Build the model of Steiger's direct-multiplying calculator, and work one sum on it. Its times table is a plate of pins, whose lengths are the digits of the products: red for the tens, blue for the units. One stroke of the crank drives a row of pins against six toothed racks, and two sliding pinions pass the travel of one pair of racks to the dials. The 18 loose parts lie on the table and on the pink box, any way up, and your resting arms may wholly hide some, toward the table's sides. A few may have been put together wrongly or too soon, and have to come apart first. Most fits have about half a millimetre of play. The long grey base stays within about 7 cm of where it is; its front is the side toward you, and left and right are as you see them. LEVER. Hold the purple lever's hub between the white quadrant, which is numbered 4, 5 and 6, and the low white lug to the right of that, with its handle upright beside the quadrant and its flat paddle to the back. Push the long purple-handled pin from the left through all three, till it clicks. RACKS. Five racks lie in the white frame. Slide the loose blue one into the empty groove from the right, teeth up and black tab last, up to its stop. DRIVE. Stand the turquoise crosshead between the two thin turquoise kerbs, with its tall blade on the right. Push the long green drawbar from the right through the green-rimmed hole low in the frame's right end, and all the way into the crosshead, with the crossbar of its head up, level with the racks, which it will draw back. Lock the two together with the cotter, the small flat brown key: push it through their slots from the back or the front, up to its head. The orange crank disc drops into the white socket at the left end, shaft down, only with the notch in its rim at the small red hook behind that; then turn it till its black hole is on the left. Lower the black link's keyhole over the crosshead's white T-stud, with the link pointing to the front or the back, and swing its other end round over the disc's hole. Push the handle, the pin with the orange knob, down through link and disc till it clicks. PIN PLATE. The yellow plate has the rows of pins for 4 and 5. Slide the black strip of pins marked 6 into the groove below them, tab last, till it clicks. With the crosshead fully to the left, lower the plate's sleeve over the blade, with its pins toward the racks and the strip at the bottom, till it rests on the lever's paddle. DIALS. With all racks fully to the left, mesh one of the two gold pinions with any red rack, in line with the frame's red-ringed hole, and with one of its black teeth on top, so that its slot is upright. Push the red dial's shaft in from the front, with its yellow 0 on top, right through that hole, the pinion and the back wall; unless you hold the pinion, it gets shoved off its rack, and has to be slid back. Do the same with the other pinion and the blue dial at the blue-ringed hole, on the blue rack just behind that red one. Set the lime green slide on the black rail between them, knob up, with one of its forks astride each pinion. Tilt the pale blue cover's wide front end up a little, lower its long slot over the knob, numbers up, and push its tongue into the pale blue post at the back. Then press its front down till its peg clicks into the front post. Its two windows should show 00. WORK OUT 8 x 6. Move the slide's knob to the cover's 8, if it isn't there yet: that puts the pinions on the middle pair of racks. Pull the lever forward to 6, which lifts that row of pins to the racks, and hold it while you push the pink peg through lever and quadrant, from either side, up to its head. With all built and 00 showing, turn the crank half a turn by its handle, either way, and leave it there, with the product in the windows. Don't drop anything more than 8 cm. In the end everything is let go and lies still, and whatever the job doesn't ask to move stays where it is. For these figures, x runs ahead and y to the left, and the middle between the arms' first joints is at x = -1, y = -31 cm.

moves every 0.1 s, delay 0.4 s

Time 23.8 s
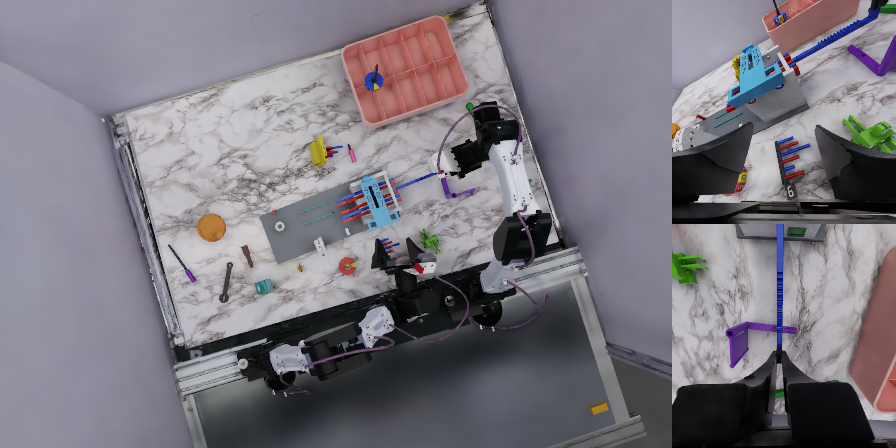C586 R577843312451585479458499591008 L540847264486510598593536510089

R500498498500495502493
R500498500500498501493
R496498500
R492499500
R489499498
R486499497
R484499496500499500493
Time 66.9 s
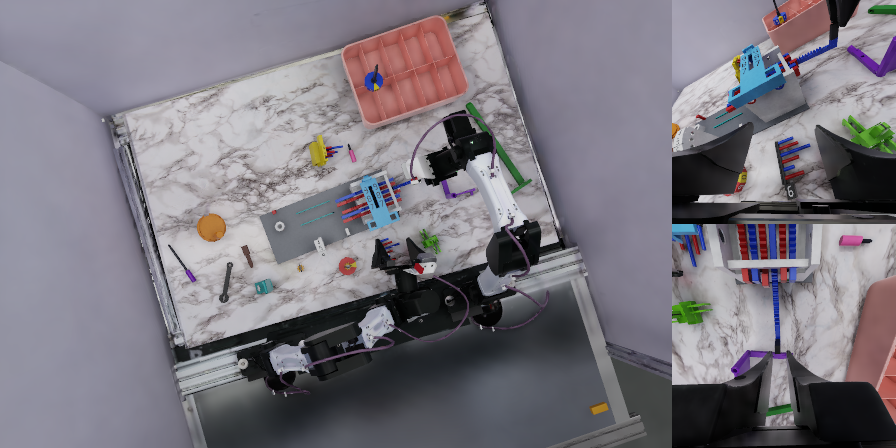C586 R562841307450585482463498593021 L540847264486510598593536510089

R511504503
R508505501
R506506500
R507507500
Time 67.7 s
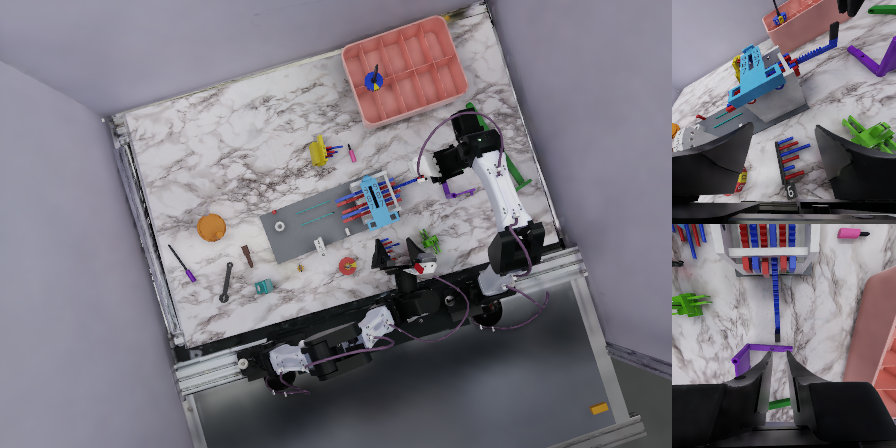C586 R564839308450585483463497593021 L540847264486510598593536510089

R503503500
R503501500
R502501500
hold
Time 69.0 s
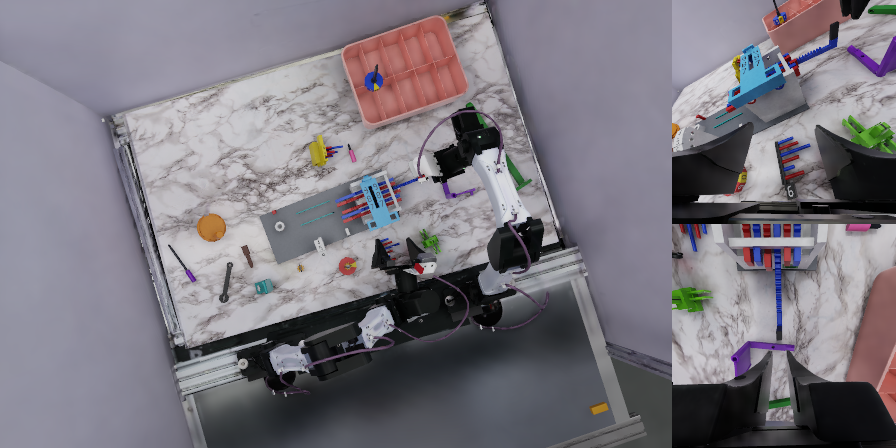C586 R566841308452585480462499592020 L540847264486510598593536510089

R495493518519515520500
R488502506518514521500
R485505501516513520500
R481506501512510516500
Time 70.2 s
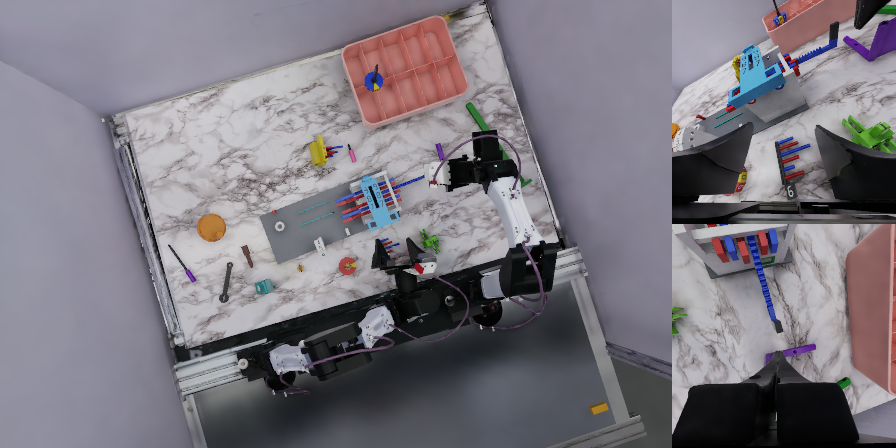C586 R568846308436576506486480597000 L540847264486510598593536510089

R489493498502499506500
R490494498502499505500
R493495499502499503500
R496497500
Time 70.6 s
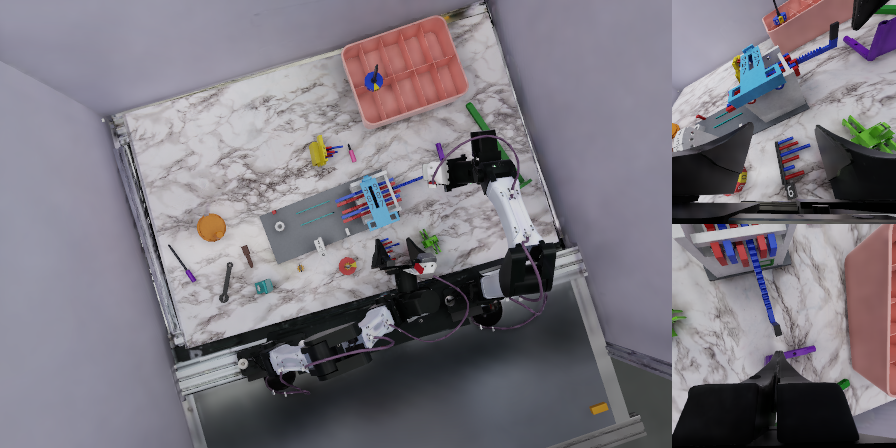C586 R568846309435575507487480597000 L540847264486510598593536510089

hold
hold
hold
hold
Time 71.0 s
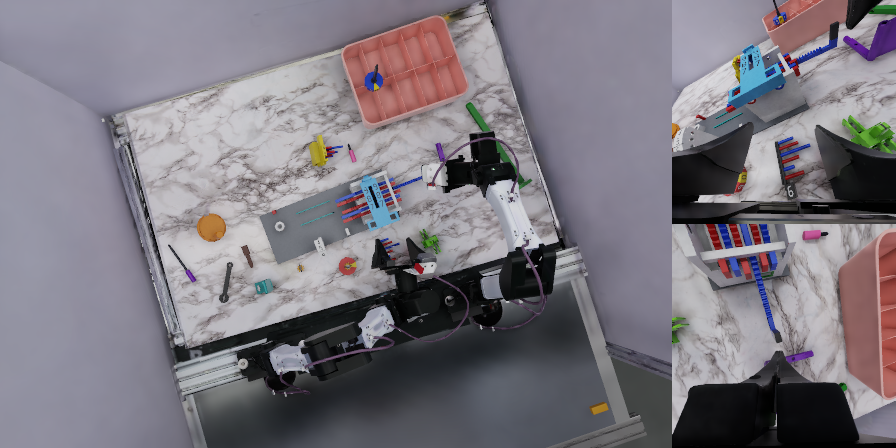C586 R565844308432573508487477596000 L540847264486510598593536510089

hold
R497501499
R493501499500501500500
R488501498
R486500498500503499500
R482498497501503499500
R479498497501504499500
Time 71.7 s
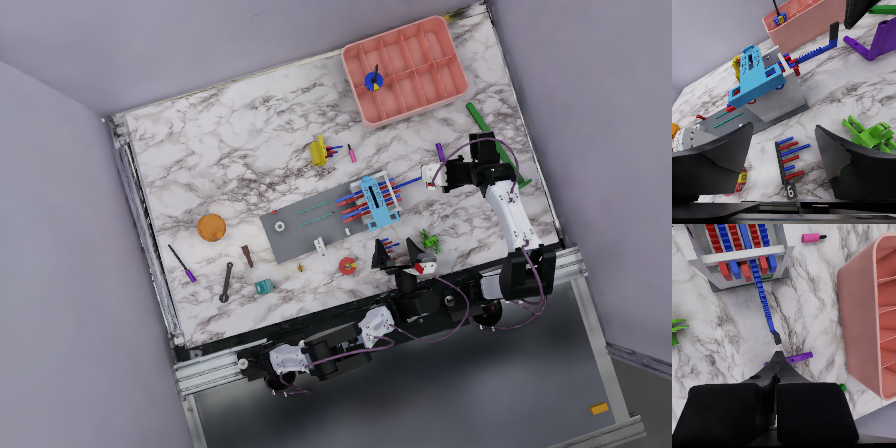C586 R564844308431572507487477596000 L540847264486510598593536510089

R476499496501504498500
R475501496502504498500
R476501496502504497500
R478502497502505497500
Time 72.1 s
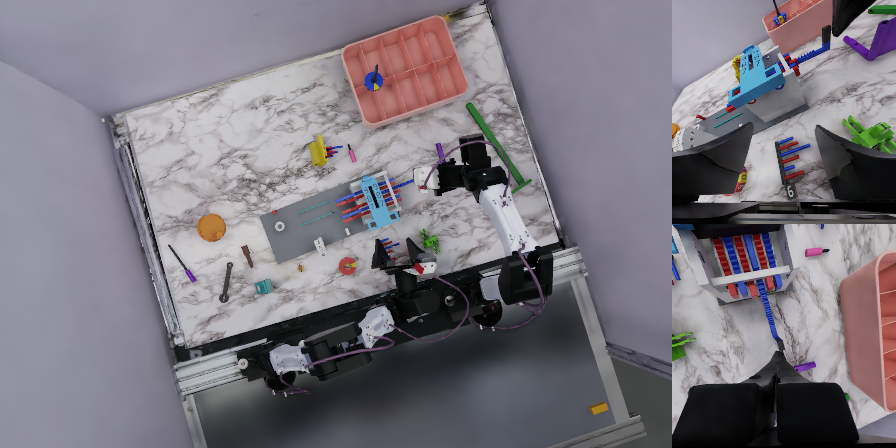C586 R559844305430571506486478597000 L540847264486510598593536510089

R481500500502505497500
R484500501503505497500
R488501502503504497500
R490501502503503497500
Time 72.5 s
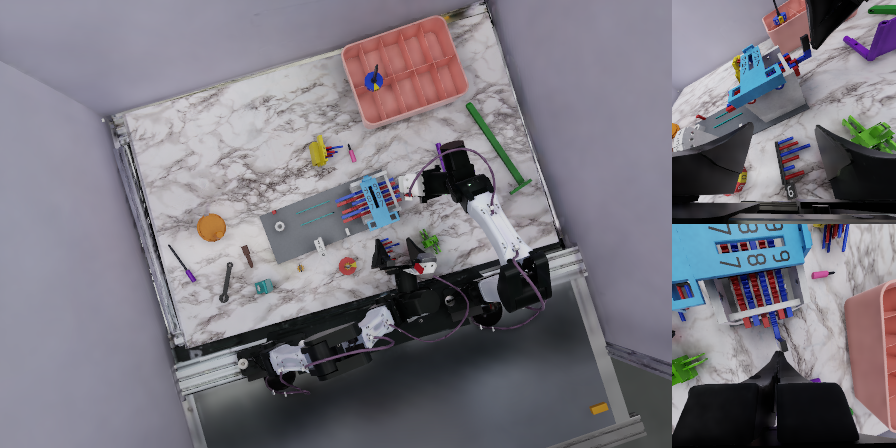C586 R549844300429571505485479597000 L540847264486510598593536510089

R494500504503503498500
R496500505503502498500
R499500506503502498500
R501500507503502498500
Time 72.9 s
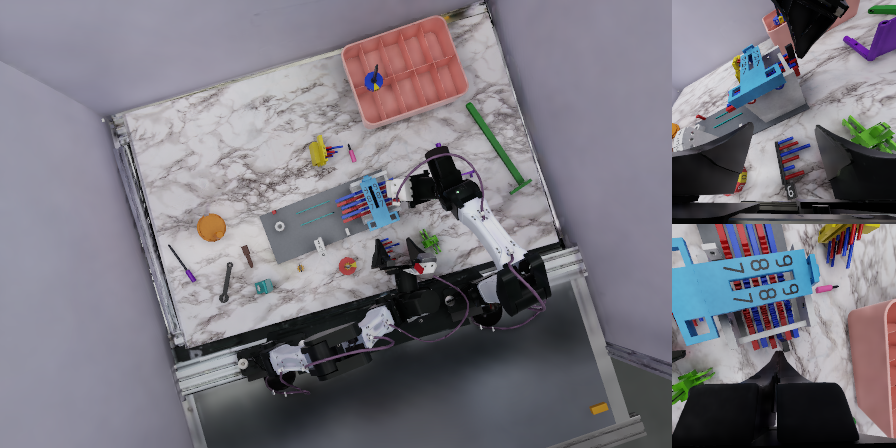C586 R542844297430571504485480597000 L540847264486510598593536510089

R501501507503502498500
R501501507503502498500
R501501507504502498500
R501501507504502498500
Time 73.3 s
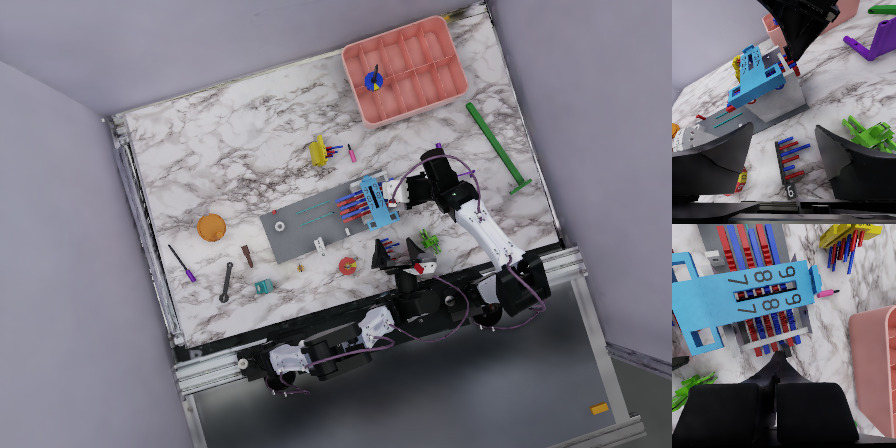C586 R540844296430571504486480597000 L540847264486510598593536510089

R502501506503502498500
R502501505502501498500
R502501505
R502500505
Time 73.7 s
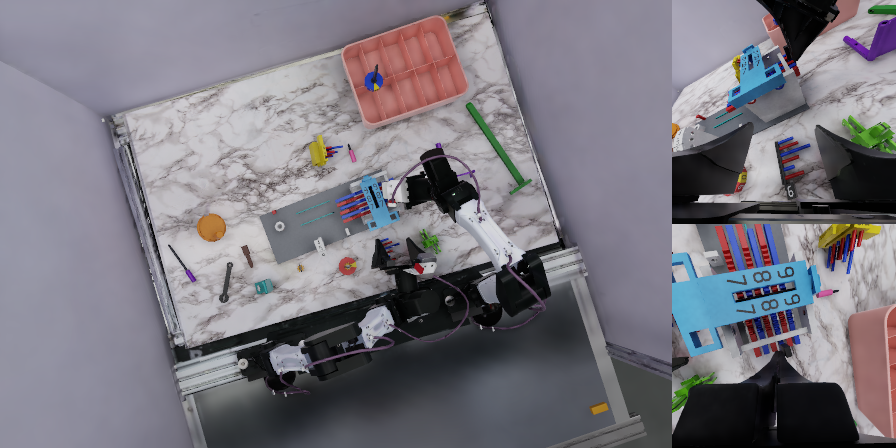C586 R540844297430571505486480597000 L540847264486510598593536510089

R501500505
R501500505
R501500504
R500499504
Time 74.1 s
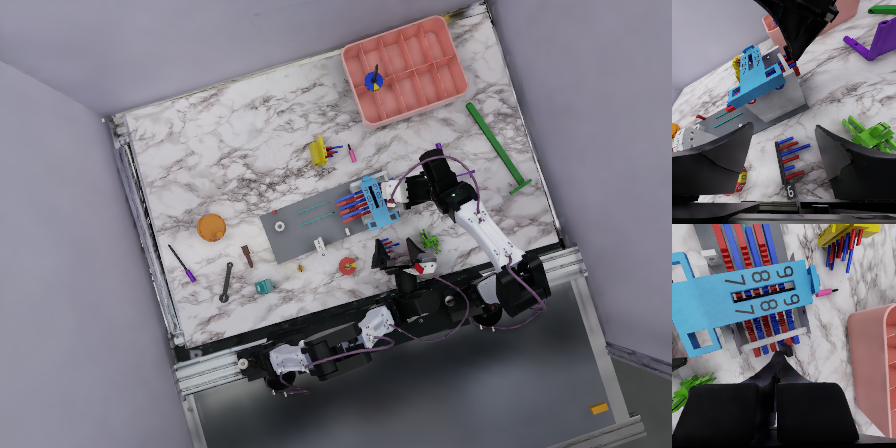C586 R540844297430572506486479597000 L540847264486510598593536510089

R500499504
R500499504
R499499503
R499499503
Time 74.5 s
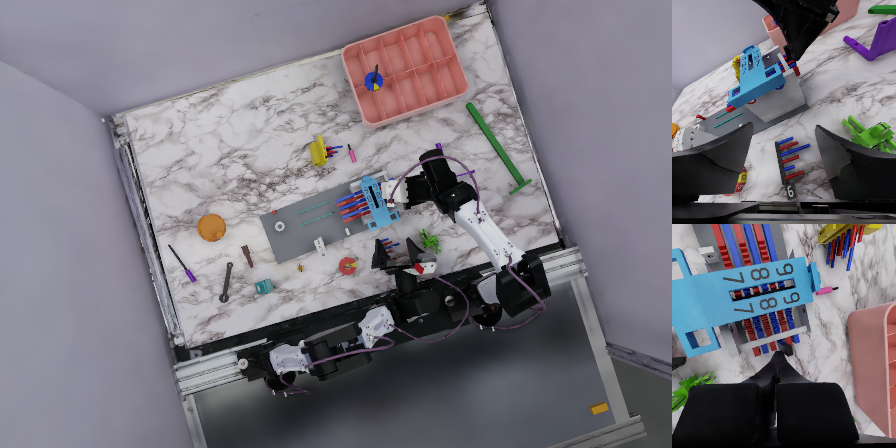C586 R541844297431572506487479597000 L540847264486510598593536510089

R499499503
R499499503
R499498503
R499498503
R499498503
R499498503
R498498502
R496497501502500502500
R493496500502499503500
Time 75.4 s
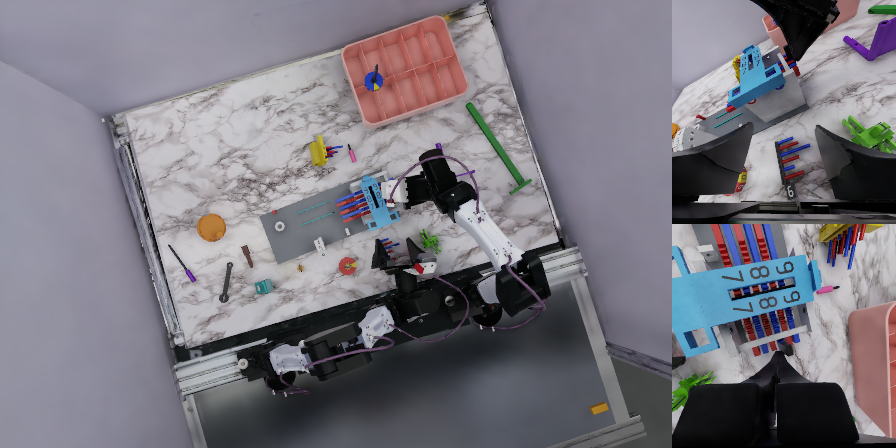C586 R541845297432573506486479597000 L540847264486510598593536510089

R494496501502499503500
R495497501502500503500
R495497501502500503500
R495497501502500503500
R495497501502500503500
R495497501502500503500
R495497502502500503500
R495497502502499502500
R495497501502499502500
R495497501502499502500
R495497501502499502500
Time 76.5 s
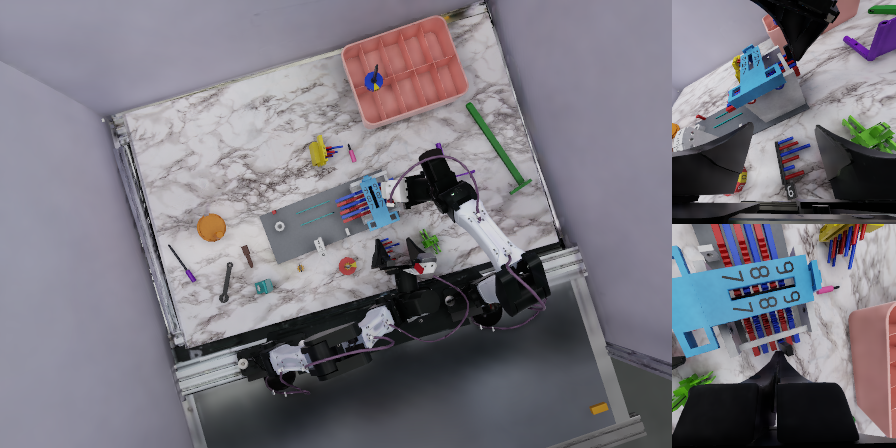C586 R541845297432573506487480597000 L540847264486510598593536510089

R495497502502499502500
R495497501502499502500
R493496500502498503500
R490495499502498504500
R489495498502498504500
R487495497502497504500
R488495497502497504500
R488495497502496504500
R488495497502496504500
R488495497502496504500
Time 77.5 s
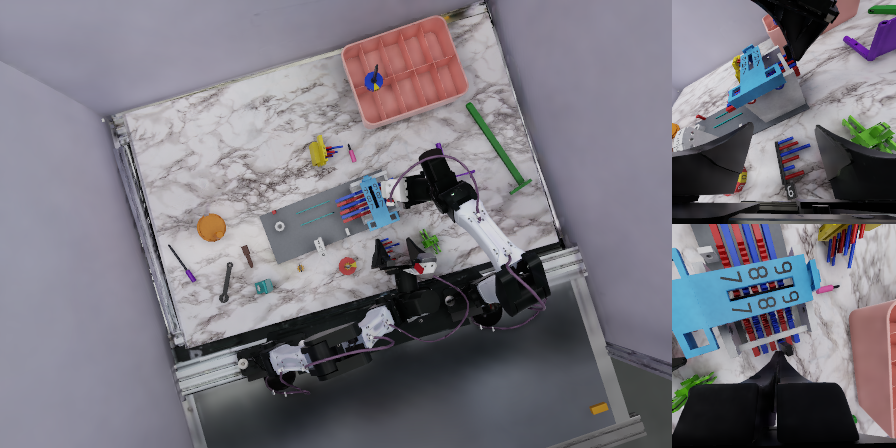C586 R541845297432573506488480597000 L540847264486510598593536510089

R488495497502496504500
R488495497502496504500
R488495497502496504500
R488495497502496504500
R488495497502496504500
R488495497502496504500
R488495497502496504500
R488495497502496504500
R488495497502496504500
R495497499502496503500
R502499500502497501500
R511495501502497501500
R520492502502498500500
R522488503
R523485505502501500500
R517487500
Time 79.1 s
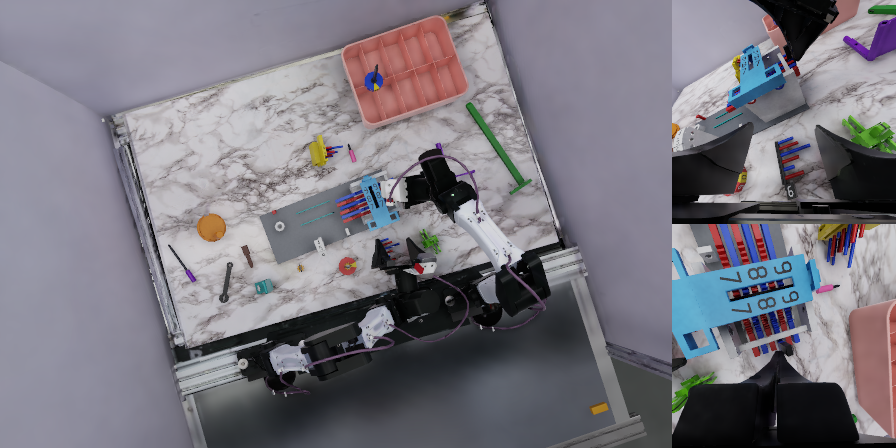C586 R541845297432573506488480597000 L540847264486510598593536510089

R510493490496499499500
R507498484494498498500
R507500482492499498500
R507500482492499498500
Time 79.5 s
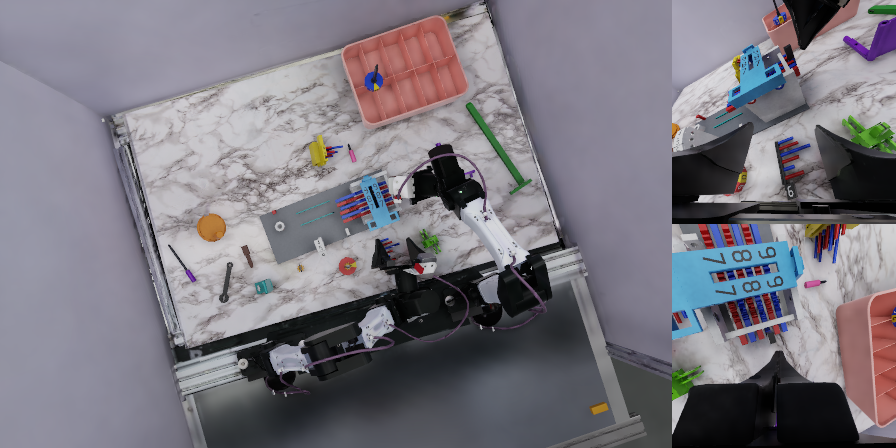C586 R545842302430571512489473595000 L540847264486510598593536510089

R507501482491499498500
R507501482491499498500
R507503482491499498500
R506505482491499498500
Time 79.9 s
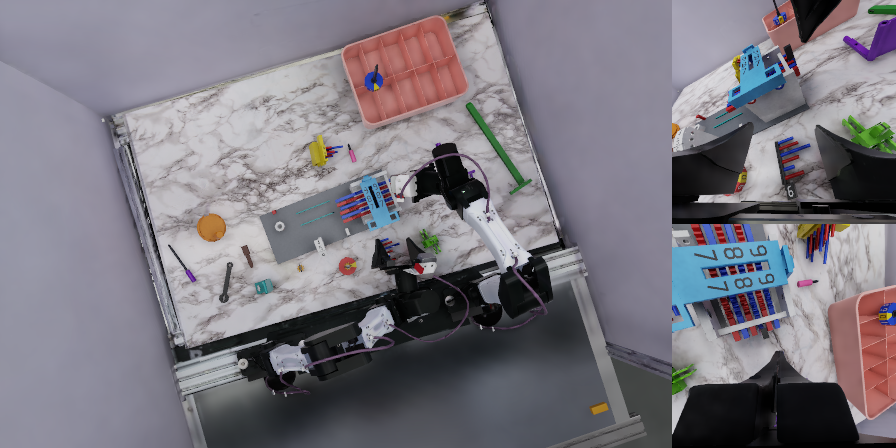C586 R545840304430570514488470595000 L540847264486510598593536510089

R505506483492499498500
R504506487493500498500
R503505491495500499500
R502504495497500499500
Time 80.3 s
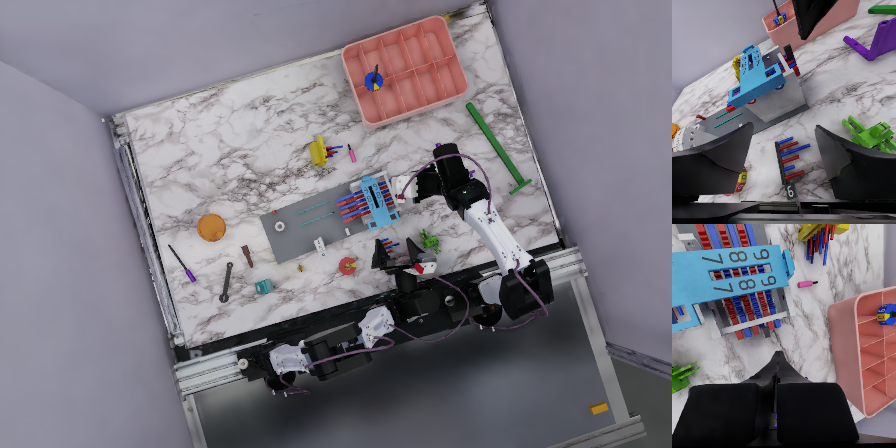C586 R546839303430570513488470595000 L540847264486510598593536510089

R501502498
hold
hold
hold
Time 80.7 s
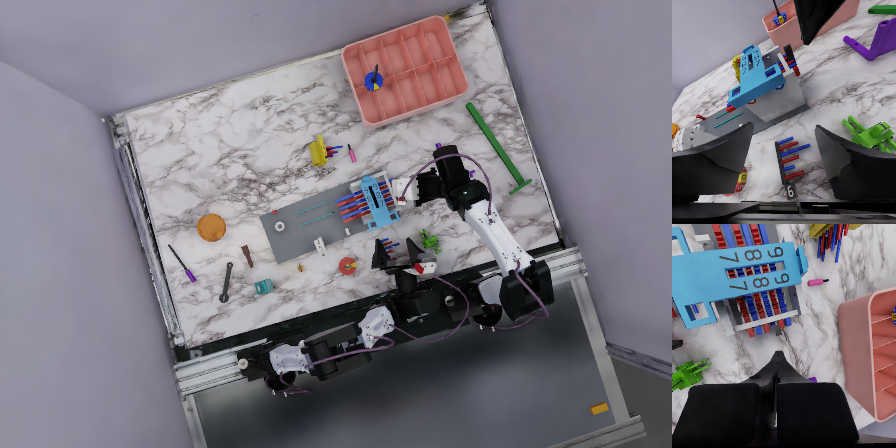C586 R547840299431572509487476596000 L540847264486510598593536510089

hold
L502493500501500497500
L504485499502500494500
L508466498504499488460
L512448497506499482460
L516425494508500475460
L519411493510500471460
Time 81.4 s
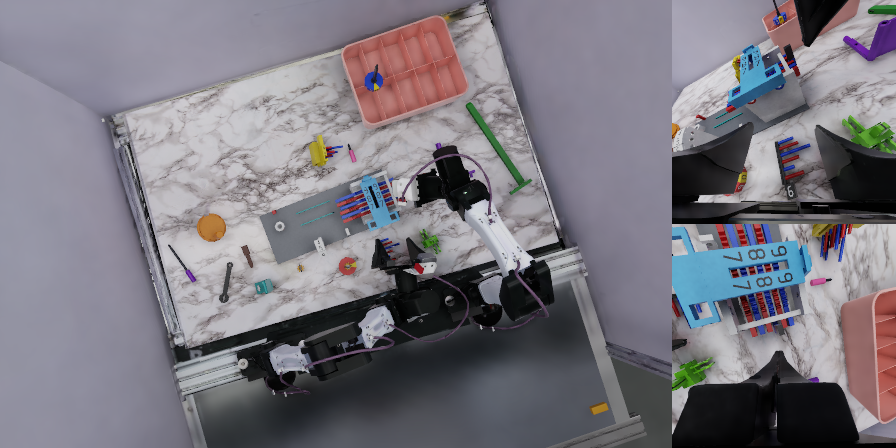C586 R547840299431572508486477596000 L540847264486510598593536510089

L516406497509501472460
L512408502507503475469
L507415514504506482490
L505421524501510488500
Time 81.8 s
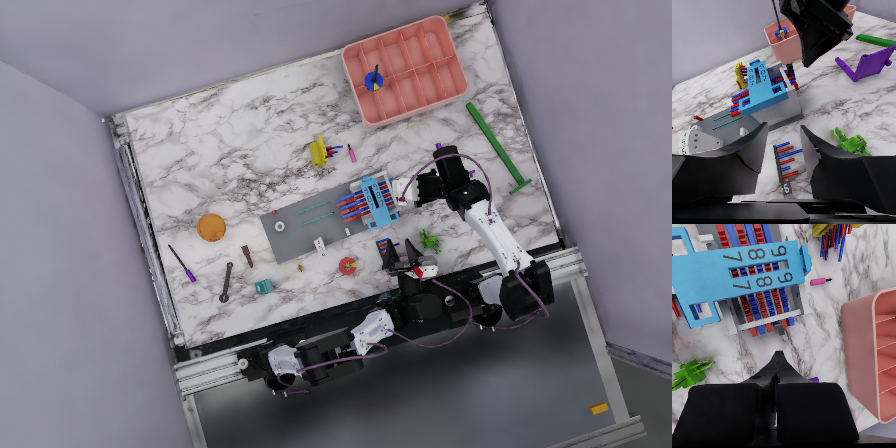C586 R547840299431572508487477596000 L543831262488506599598518511030

L501428535499514495500
L495435544497516501500
L487446548492520507500
L484455547489523510500
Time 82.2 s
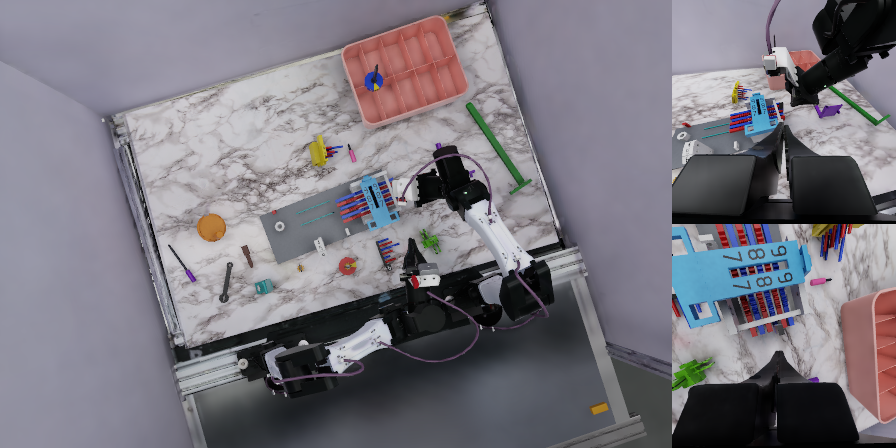C586 R547840299431572508487477596000 L546806263491501600599495509000

R500501499 L469477543480524513500
R500502498499499500500 L457496537473524514500
R509502494498500499500 L449526522466520513500
R518502490496500498500 L448548509461516511500
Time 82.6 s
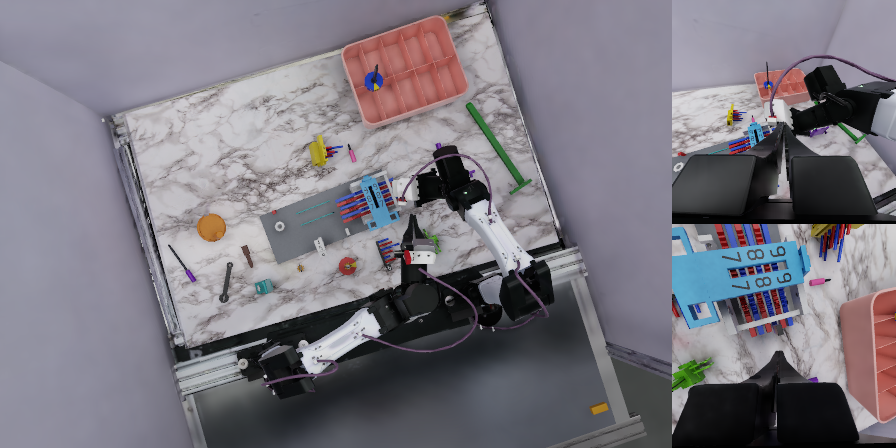C586 R547840299431572508487476596000 L542785278501503600600492500000

R531500482488508494537 L456566491460511509500
R539497472480515491537 L463570482461507507500
R526492465473527486540 L468571473461504505500
R513487465468537481533 L468573469461501504500
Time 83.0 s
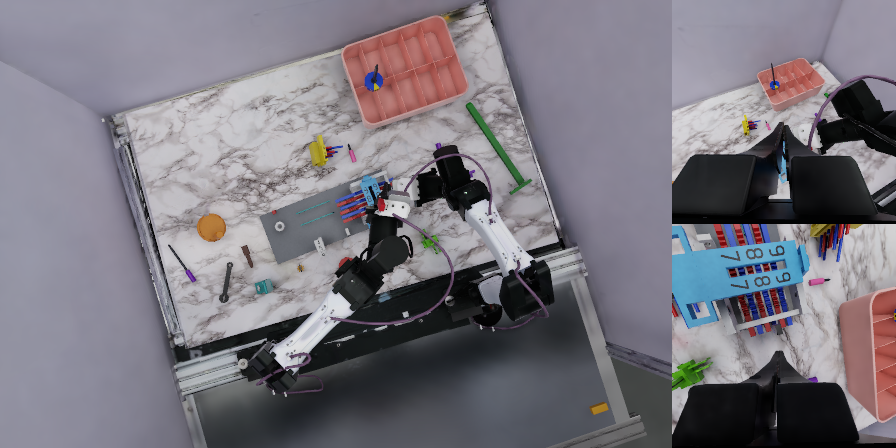C586 R548840299431572509487476596000 L525781293512524596599501488000

R500483466468544478529 L466575464459498504500
R495482465469548476516 L463579460458495504500
R496485464473552475500 L464576453457494504500
R497486465475555474500 L466571448458493503500
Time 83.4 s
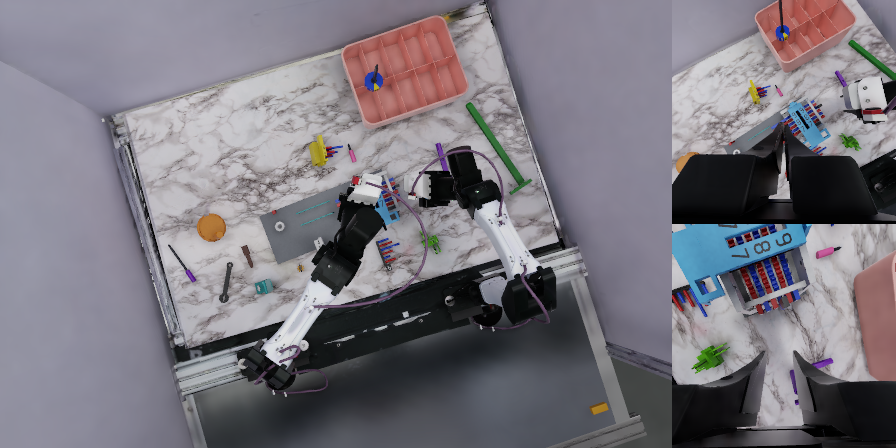C586 R556839296437578508501491600045 L512798289513558581598503482000

R497484466482556476500 L469558449461492502500
R496480470487557477500 L472548451464491501500
R496480474494554480500 L477540458469492501500
R496480478498551482500 L481536463473492500500
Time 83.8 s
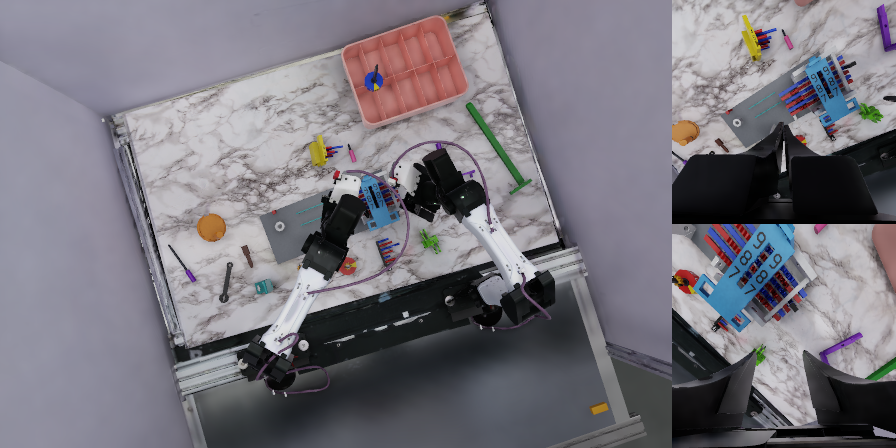C586 R550831288454589509537510592068 L501816280507583556599501486000

R490484483501544486500 L487535473480494500500
R484486488503538488500 L491535481485495500500
R476495496504525492500 L494531486489497500500
R472503502503514494500 L497527490492498500500
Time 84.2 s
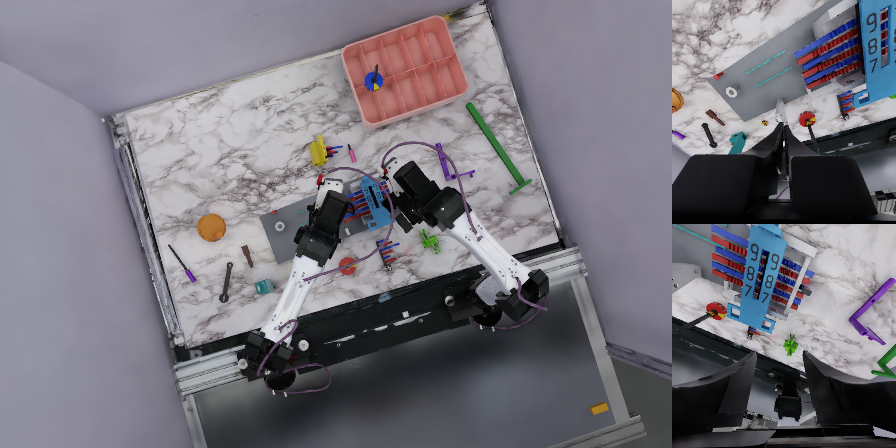C586 R543822279475596516578510561068 L492829268502596528600500495000

R479512506502508494500 L498519495495498499500
R485516508502504494500 L500514498496498499500
R496516507503504494500 L500510500497498499500
R502514506503503495500 L500509499497498499500
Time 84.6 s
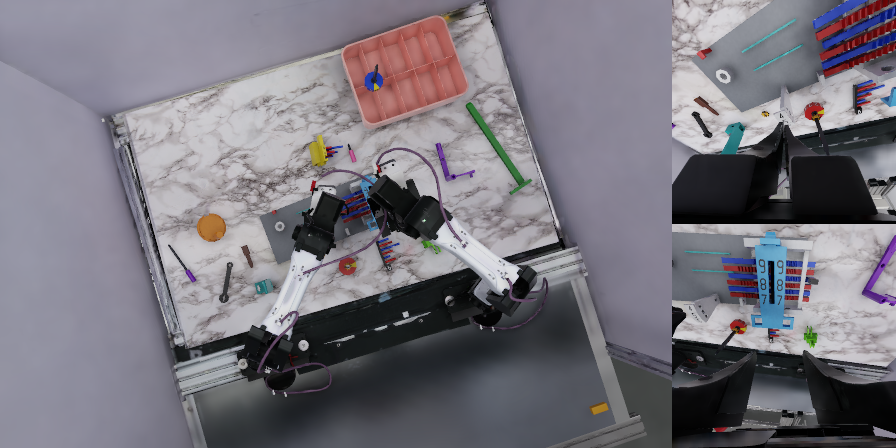C586 R533818276483596522591506541068 L489836262500598518600501497000

R504509505504503496500 L500509499497498499500
R505509503503502495500 L500509499497498499500
R507508502503502495500 L499509498497499499500
R507507502503502495500 L499507498497499499500
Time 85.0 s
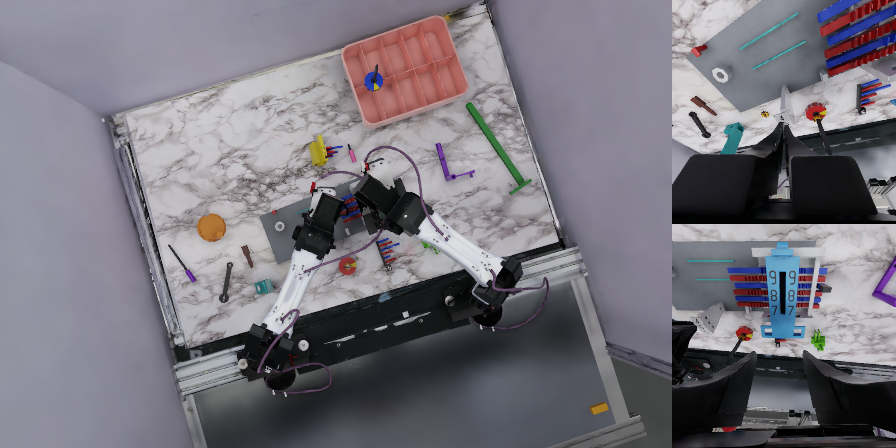C586 R529822278486597521592505539068 L489837262500598518600501497000

R507507502502502494500 L499504498
R508507502502502494500 L501500500
R507506501502502495500
R506506499501501496500
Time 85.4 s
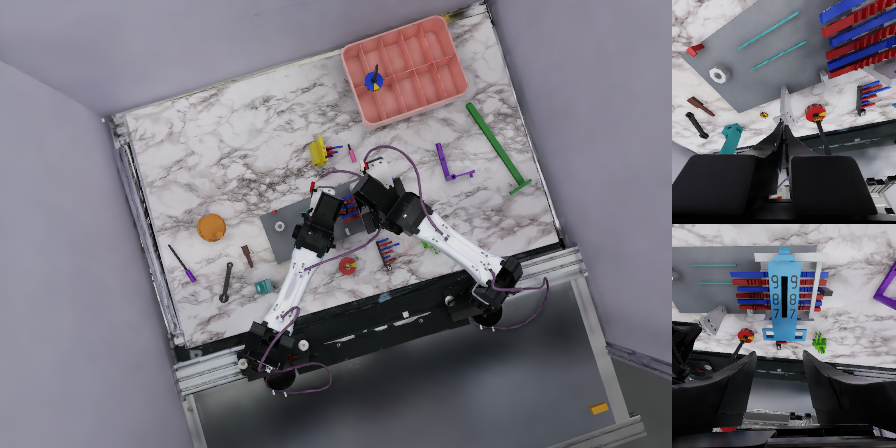C586 R528822278485596522592505539068 L489839262500599515600500499000

R504504498500501497500
hold
hold
hold
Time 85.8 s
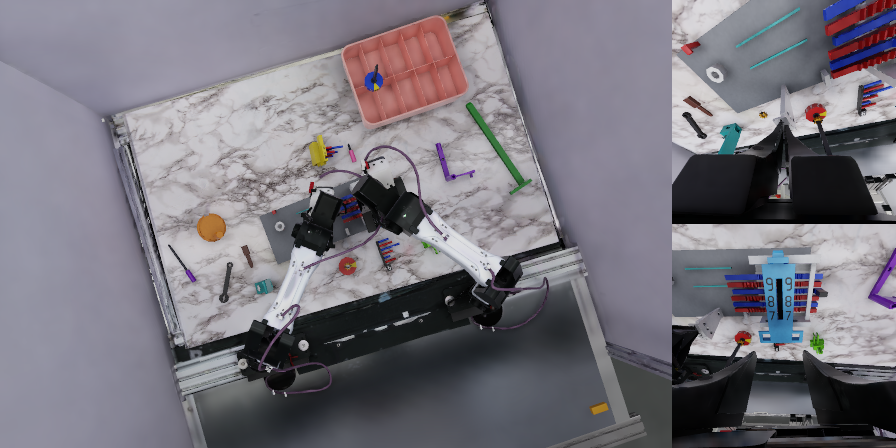C586 R530823279488596524593502537068 L489840262501599515600499499000

hold
R499500498 L495495502502500499500
R497500496 L490491505505501498500
R497500497 L479484506508500496500
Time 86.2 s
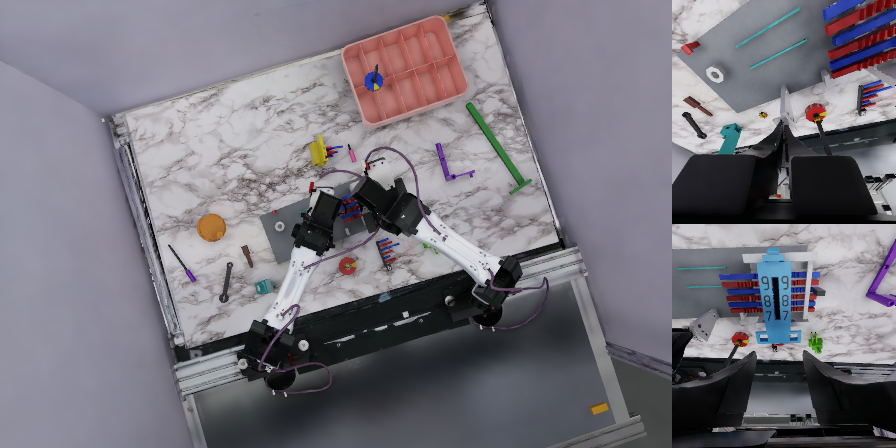C586 R530824279490596525593500537068 L489840262501599515600499499000

R497500498 L470476506512499495500
L466470504515499495500
L468467503516499495500
L475472502514501496500
L479479500511501497500
L485486499508501499500
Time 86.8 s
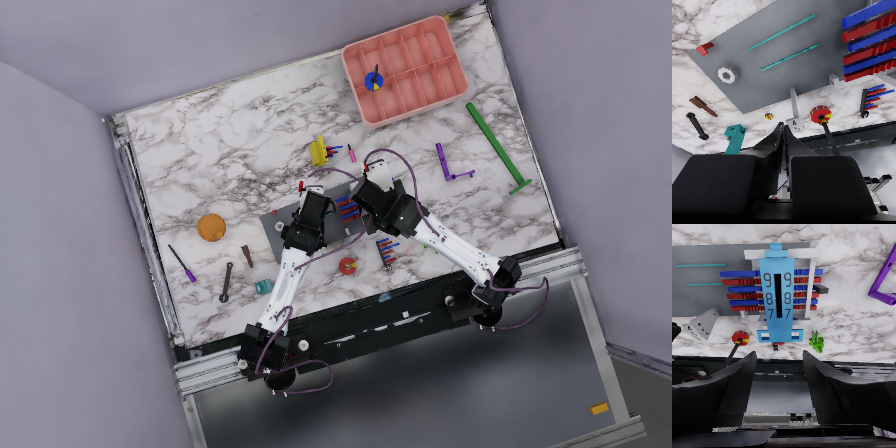C586 R530824278491597524593500537068 L481837263503598520600496504000

R499498501 L488490498507501499500
R499498501 L494491500506502500500
R499497501 L496492501505502500500
R499497501 L499492502505503500500
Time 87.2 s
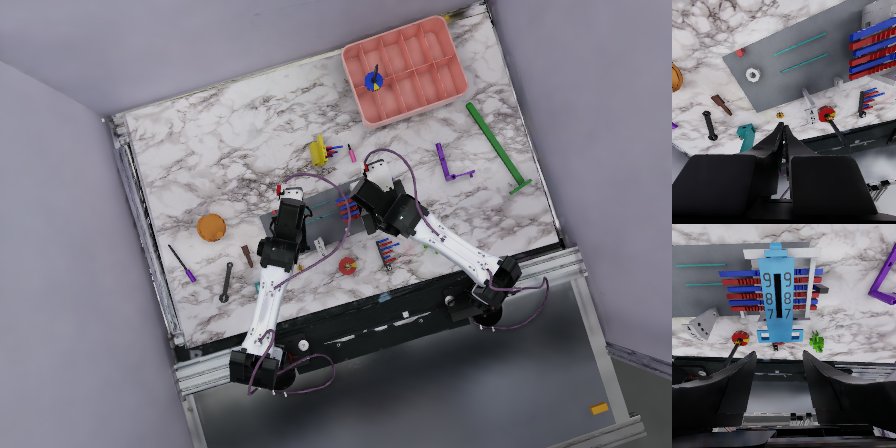C586 R530824278491597524593500537068 L474831263505596529600493507000

R499498501 L499493502505503500500
L499493502504502500500
L499493501504502500500
L499493501504502499500
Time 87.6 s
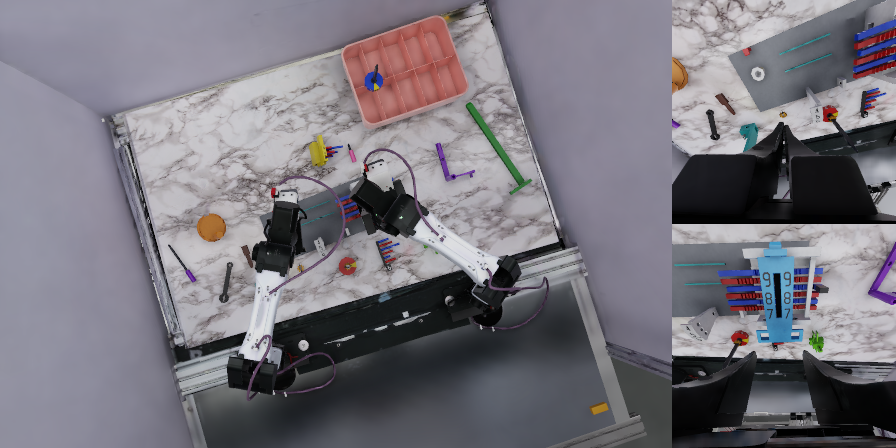C586 R530824278491597524593500537068 L472830262505595531599493507000

L499495501503501499500
L499498500
hold
L501503500
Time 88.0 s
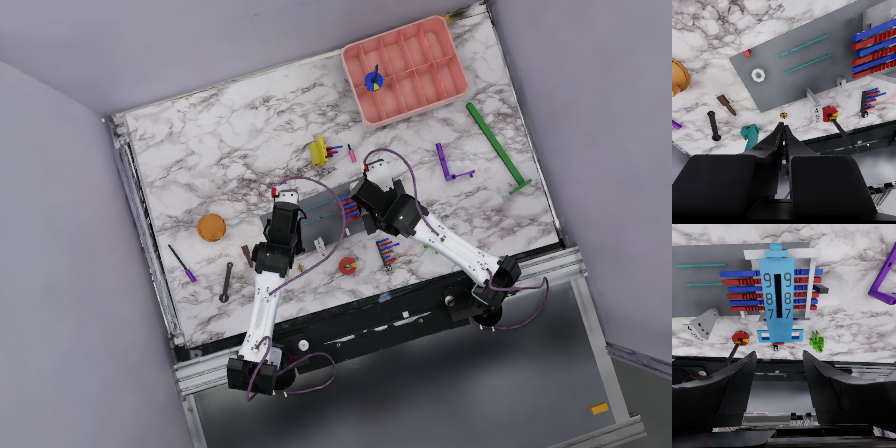C586 R530824278491597524593500537068 L472829262505594533600493506000

hold
hold
hold
R498503504501499501500
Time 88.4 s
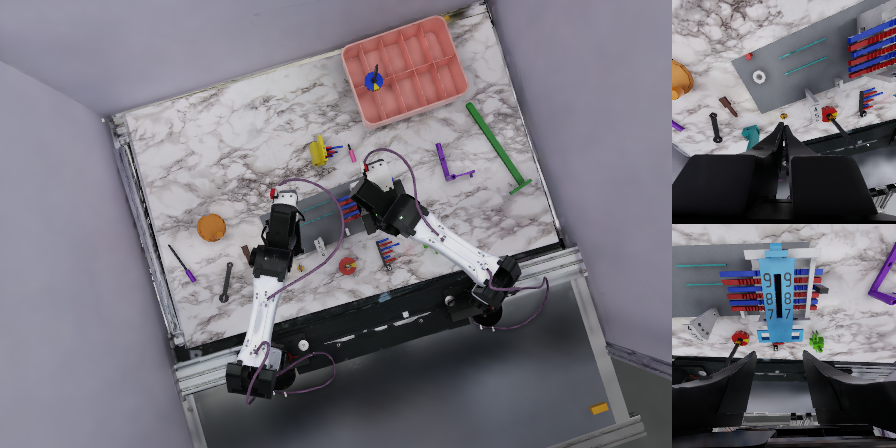C586 R530824278491597524593500537068 L472828263506593535600492505000

R496506507502500502500
R494514509502500503500
R494521511
R496529509
R497530509
R499529508499499499500
R500528506
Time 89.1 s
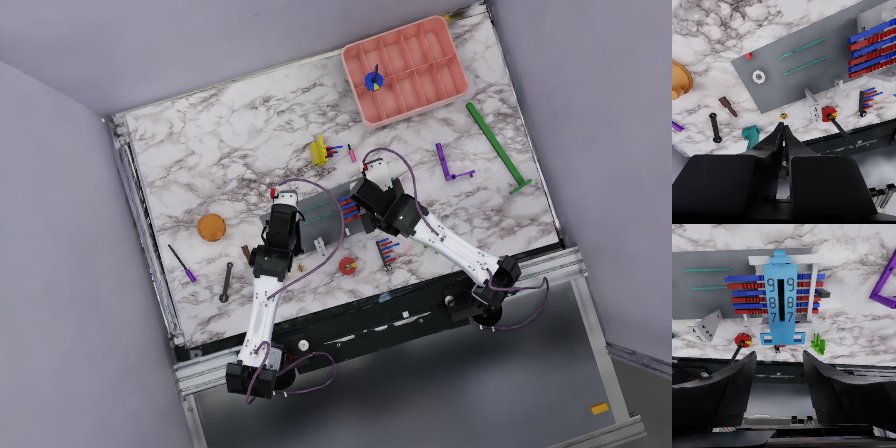C586 R528826279488596526593501537068 L472828263506593535600492505000

R501523504
R503520501498498498500
R502515500
R502512500
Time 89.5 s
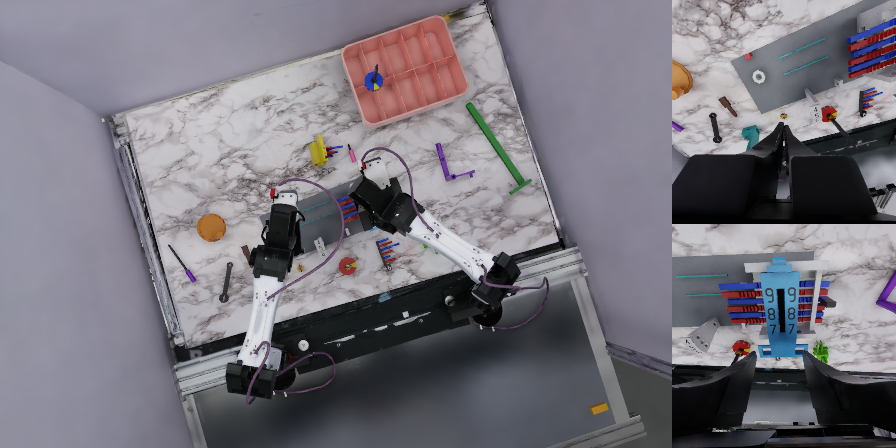C586 R528831281489596526593501536068 L472828263506593535600492505000

R502511499
R503511499
R503510499
R503511499
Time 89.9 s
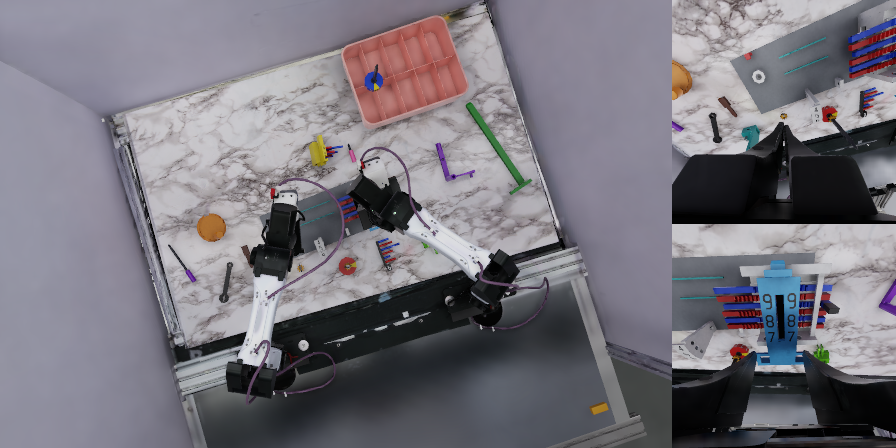C586 R527834281489596526593501536068 L472829263506594535600492505000

R503509499
R502506499
R500502499
hold
hold
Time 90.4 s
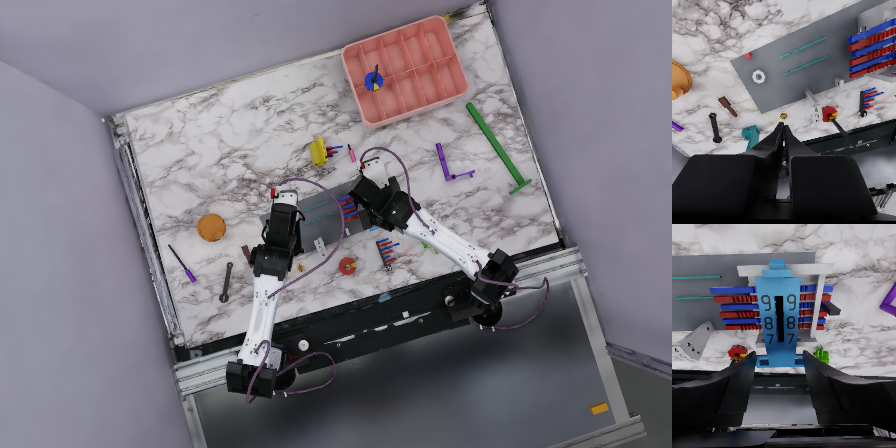C586 R528836281490596525593500537068 L472829263506594535600492505000

hold
hold
R500500500500501500460
R500499500500501500460
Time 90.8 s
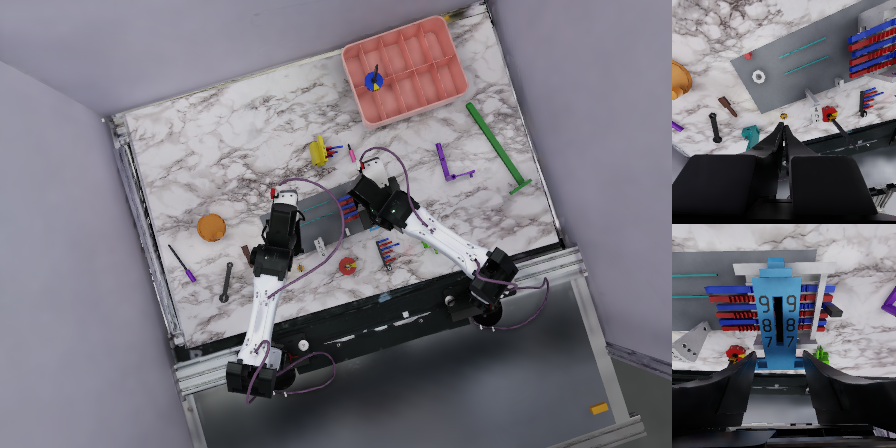C586 R528837281490597524593500538068 L472829263506594535600492505000

R501499500500501500460
R499499500500501501460
R500499500500501501460
R499499500500501500460
hold
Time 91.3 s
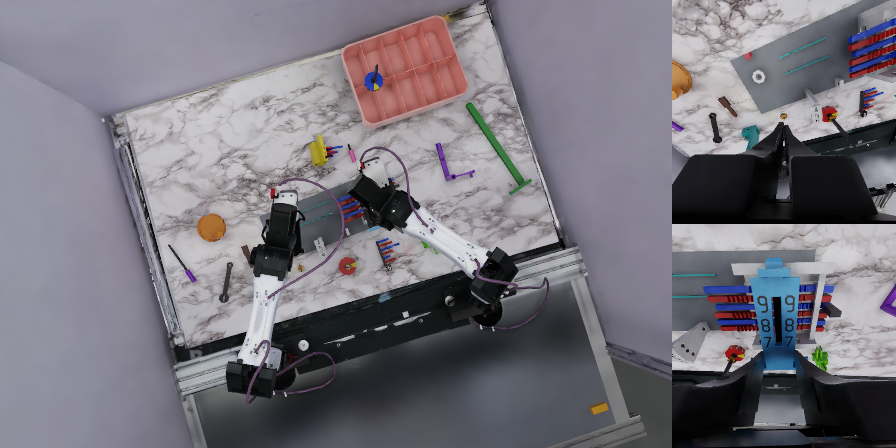C586 R529837281491597524593500538044 L472829263506594535600492505000

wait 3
L508502499499501499500
L516504499497502498500
L525508498496503496500
L534510498494504495500
L536509499495504495500
L534508500497504496500
